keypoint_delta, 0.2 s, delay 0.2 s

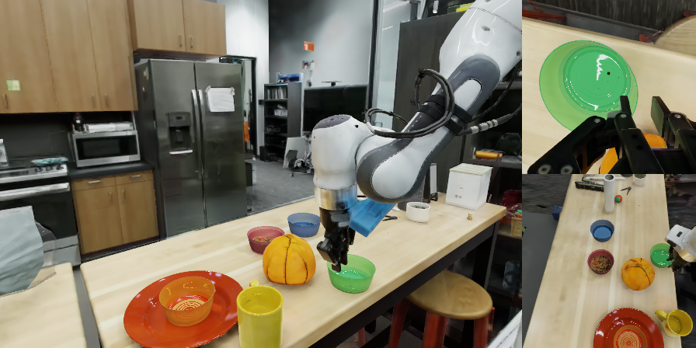R 177 379 641, 14 98 15, -68 20 -70, 26. Camera 463, 0 24 97, 100 2 0

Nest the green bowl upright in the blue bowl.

R500517502503499503498502497
